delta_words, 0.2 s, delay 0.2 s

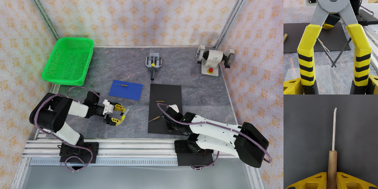R 171 912 330, -5 92 40, 98 -4 21, 8. L -118 847 346, 97 20 -15, -15 -1 -99, 60. Camera 928, -1 87 49, 100 1 0

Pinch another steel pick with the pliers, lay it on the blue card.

R left 2 up 13 away 2 tipaway 0 close 8 L close 1
